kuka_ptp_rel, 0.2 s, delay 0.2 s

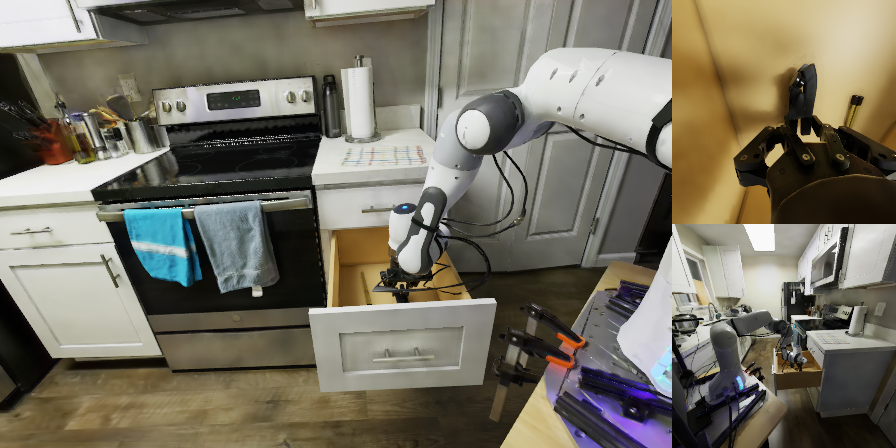R joints -10 76 -1 -88 -17 172 51, 614 -120 -403, 11 -10 -99, 68 73 0, 43. Camera 59 607 321, 69 -58 -44, -67 -74 -7

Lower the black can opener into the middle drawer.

PTP_REL {A1 -0.01, A2 -0.06, A3 -0.01, A4 -0.12, A5 -0.03, A6 0.07, A7 0.02}
GRIP(3.2)
